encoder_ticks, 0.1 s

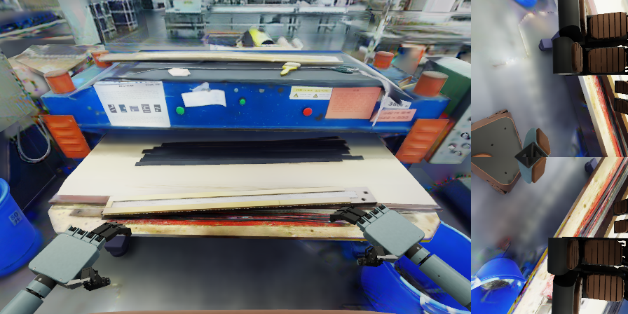R joints 94 -88 -56 -100 -100 -63 97, 401 -354 71, 6 0 -100, -100 -7 -6, 115, tips -77 -52 121, -110 -181 110, -87 -195 105, -14 -81 61, 6 -92 53. L joints -62 -114 -141 114 -101 -73 -71, 346 345 72, 5 0 -100, 100 7 5, 113, tips -79 58 117, -104 185 107, -79 197 103, -12 82 61, 8 92 53. Torso joints 187. Base. Camera 53 0 678, 77 -1 -63, 0 -100 0
3114,1051,1408,908,911,1329,3152,115,-77,-52,121,-110,-181,110,-87,-195,105,-14,-81,61,6,-92,53,1347,755,443,3344,902,1216,1243,113,-79,58,117,-104,185,107,-79,197,103,-12,82,61,8,92,53,187,0,0,2048

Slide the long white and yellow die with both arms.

3114,1051,1409,908,911,1328,3152,116,-77,-51,121,-110,-181,110,-87,-195,105,-14,-81,62,5,-92,53,1347,755,443,3344,902,1216,1243,114,-79,57,118,-104,185,107,-79,197,103,-12,82,61,8,92,53,187,10,0,2047
